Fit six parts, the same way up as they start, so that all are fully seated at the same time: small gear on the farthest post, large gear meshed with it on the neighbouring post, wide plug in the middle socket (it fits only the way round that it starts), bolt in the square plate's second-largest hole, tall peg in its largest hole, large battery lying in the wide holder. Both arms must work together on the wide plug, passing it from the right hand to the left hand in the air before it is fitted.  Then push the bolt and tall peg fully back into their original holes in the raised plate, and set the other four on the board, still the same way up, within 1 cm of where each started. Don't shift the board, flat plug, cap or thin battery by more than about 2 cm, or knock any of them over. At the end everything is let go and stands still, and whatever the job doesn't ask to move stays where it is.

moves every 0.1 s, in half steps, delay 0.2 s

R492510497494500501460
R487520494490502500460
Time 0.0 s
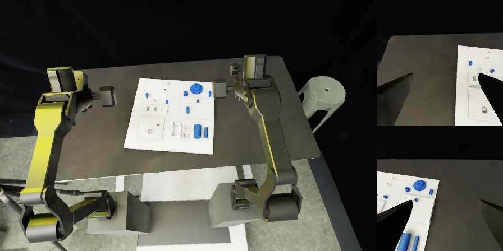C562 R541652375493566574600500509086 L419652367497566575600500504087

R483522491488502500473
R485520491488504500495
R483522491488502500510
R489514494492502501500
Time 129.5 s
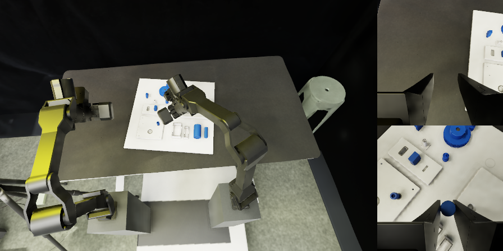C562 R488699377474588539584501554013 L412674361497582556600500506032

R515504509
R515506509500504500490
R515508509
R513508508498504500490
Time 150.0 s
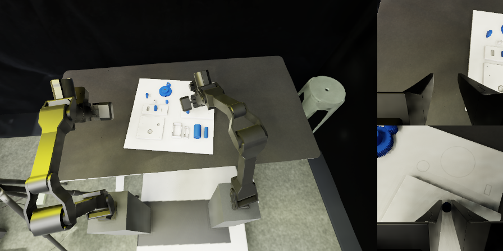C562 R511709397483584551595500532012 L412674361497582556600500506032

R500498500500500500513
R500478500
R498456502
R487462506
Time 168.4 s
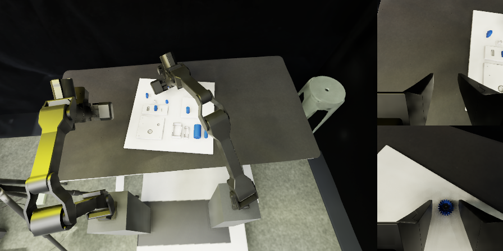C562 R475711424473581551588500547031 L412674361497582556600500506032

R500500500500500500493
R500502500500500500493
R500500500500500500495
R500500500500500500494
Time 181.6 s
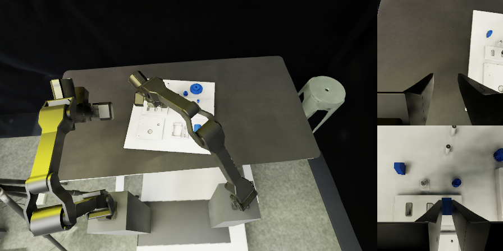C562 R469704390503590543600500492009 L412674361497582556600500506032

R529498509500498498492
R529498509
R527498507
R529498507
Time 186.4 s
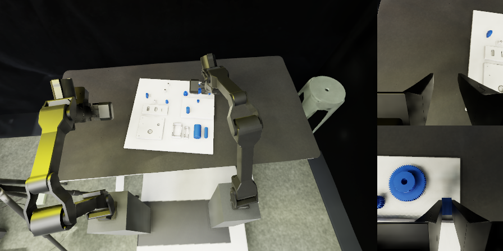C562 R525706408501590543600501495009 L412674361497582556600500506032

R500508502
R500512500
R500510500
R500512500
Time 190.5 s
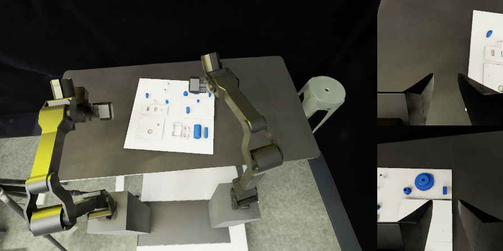C562 R524678393501579561600502496033 L412674361497582556600500506032

done
